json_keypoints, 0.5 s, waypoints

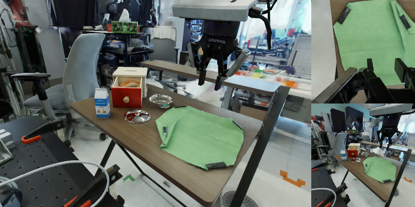R 622 -156 182, 6 5 -100, -6 100 5, 40. Camera 237 -343 302, 66 63 -41, 71 -71 4
{"arm": {"points": [614.5, -162.9, 301.4, 624.2, -186.4, 180.4, 620.4, -126.4, 183.3]}}

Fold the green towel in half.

{"arm": {"points": [679.1, -243.9, 166.1, 683.9, -272.6, 45.9, 674.3, -213.7, 46.3]}}
